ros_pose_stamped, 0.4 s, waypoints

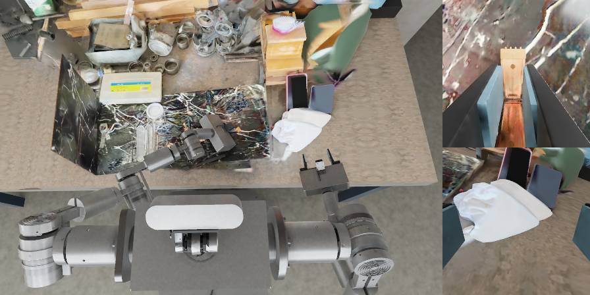R 312 -409 137, 93 1 -37, 13 -95 29, 82. L 462 -98 26, 32 -60 -73, -88 -47 0, 14. Camera -8 -44 1207, 32 0 -95, -2 -100 0
right_pose: {position: {x: 0.3117, y: -0.4089, z: 0.1367}, orientation: {x: 0.817, y: 0.135, z: 0.554, w: 0.085}}
right_gripper: {position: 0.0820}
left_pose: {position: {x: 0.4616, y: -0.0979, z: 0.0259}, orientation: {x: 0.799, y: -0.478, z: 0.314, w: 0.186}}
left_gripper: {position: 0.0136}

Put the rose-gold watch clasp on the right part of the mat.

left_pose: {position: {x: 0.4625, y: -0.0995, z: 0.0260}, orientation: {x: 0.798, y: -0.477, z: 0.317, w: 0.188}}
left_gripper: {position: 0.0000}
